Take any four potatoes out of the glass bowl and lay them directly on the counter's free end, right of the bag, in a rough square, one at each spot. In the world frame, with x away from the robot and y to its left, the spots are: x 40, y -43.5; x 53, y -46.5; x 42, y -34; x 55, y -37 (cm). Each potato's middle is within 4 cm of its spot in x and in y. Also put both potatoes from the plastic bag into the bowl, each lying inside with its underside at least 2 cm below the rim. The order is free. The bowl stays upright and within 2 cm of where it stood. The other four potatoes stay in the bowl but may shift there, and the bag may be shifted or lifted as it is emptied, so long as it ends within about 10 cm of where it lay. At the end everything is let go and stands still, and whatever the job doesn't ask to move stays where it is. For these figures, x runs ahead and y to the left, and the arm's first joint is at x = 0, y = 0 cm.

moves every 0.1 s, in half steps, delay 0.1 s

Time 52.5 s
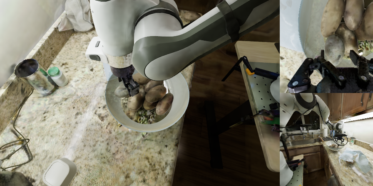C563 R489625320500600501555501417069e602517321

R561438472526500495507
R552466477526500495507
R527494497515502497506
R519494497513502498500
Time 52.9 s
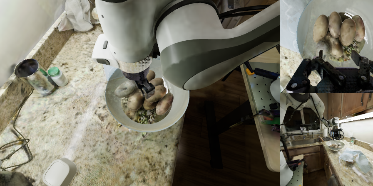C563 R500616315504599516555512418076e610509317

R524484496513500498500
R530484487515500497500
R514492493507500500500
R508496502504502499500
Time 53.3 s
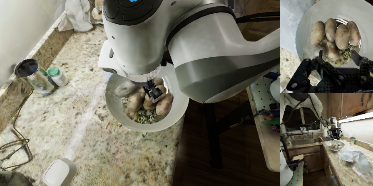C563 R505613313505597524556517419076e613508315

R510494501504500499500
R514492493507500500500
R514492493507500500500
R509496499
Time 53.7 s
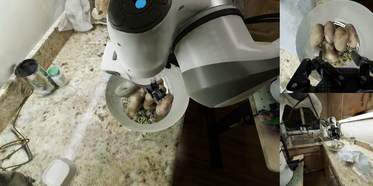C563 R507612312506596527556519419076e614507315

R506496501
R508494497
R509494496
R506496498
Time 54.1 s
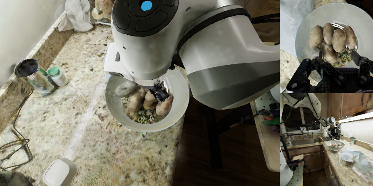C563 R509611312506596527556519419076e615506315

hold
hold
hold
hold
hold
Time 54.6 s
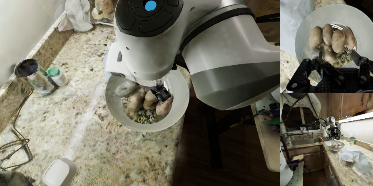C563 R509611312506596528556520419076e616506315

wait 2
R511520502497504502500
R525540505492506506500
R530552509487504509500
R525548510487504509500
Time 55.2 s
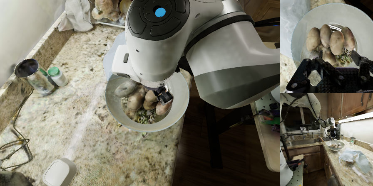C563 R513618313503597523553518417076e617504316

R512526504491504504500
R506526501
R500526500
R502532503498500501500
